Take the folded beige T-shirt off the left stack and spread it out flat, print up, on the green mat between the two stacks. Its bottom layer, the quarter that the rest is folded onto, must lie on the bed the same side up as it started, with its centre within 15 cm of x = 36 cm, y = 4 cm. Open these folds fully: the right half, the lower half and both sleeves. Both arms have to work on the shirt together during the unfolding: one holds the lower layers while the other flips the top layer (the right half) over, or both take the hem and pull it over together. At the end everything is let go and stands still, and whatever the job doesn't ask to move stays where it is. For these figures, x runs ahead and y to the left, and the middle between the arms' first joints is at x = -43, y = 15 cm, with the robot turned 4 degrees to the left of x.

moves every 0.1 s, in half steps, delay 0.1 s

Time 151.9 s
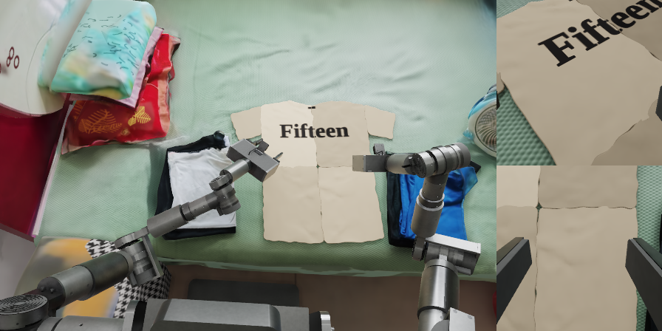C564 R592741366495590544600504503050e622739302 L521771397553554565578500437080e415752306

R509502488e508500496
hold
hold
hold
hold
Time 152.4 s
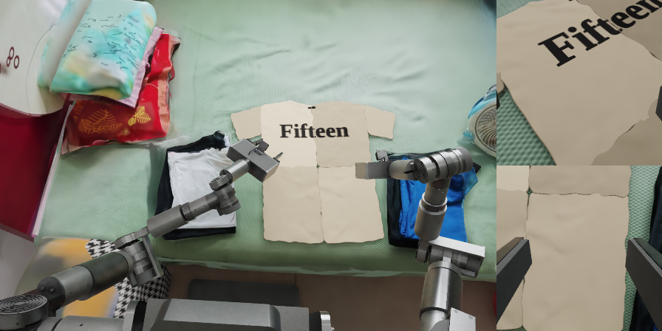C564 R594741363497590542600501506050e624740301 L521771397553554565578500437080e415752306

hold
hold
hold
hold
hold
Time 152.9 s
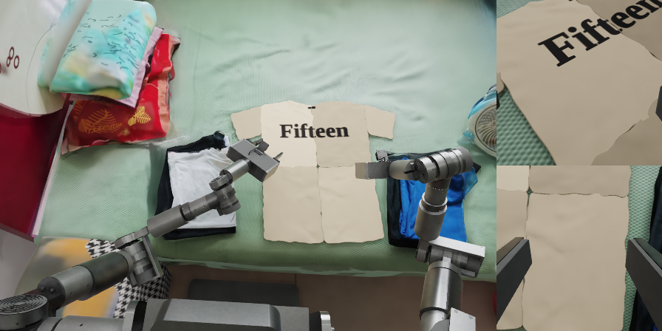C564 R594741363497590542600501506050e624740301 L521771397553554565578500437080e415752306

hold
hold
hold
hold
hold
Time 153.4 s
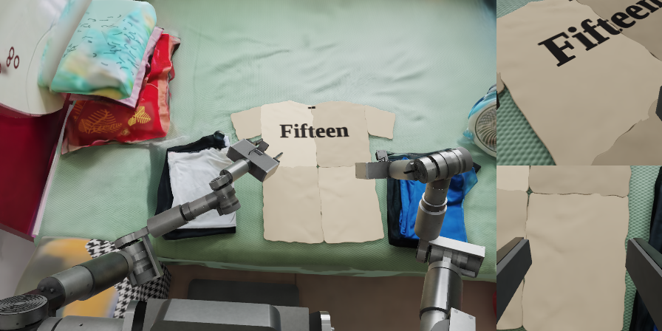C564 R594741363497590542600501506050e624740301 L521771397553554565578500437080e415752306

done
